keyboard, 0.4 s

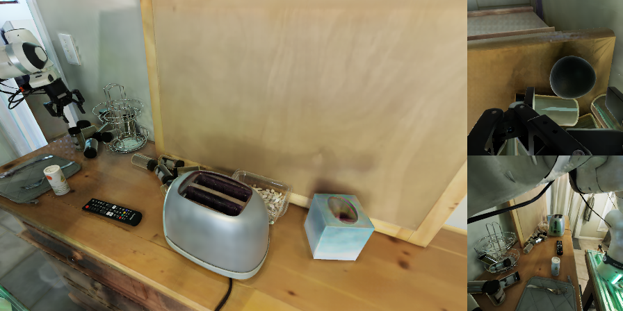R -676 468 923, 23 97 7, 44 -17 88, 75. Camera 548, 3 57 82, 100 -5 0

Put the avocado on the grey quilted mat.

> d3 f5 w6 x1
